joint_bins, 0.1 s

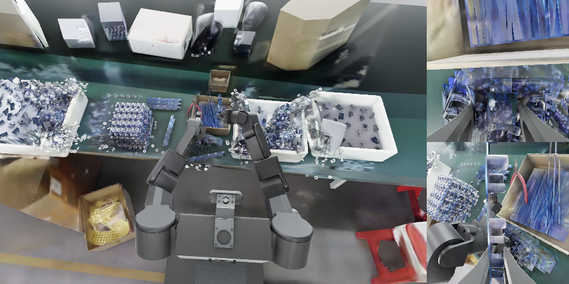R joints -44 3 25 -74 -55 -10 67, 589 21 237, 41 70 -58, 41 -71 -57, 12. L joints 43 -8 -35 56 29 16 -80, 571 145 48, 17 -1 -99, -11 -99 -1, 45. Camera -105 33 1291, 46 1 -89, 6 -100 1

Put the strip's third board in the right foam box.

128 128 128 128 128 128 128 0 128 128 128 129 128 128 128 117
